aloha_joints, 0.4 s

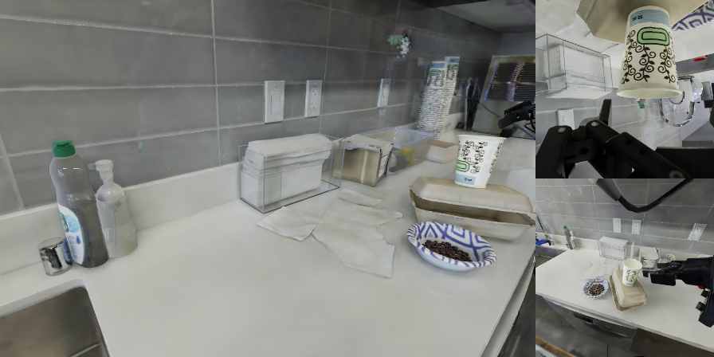R joints -28 31 -50 -97 60 62 -138, 369 -368 233, 43 78 -46, -84 53 12, 89. Camera 230 488 345, 72 -59 -36, -63 -78 2
[-0.482, 0.543, -0.868, -1.687, 1.055, 1.077, -2.410, 1.00]

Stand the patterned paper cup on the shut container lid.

[-0.494, 0.557, -0.862, -1.659, 1.041, 1.066, -2.391, 1.00]
